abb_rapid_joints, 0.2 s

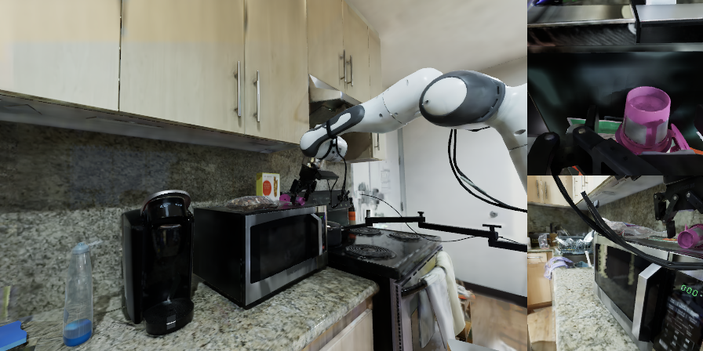R joints -23 12 -11 -94 12 130 -20, 618 -386 307, 39 -13 -91, 32 95 0, 87. Camera 304 517 375, 48 -88 5, -88 -48 -2
MoveAbsJ [-23.3,11.8,-11.4,-94.3,11.8,130.3,-19.6], vmax, fine, tool0;
g_MoveTo 87.1;

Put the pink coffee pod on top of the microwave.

MoveAbsJ [-23.2,7.8,-11.9,-94.2,10.5,126.3,-19.0], vmax, fine, tool0;
g_MoveTo 87.6;
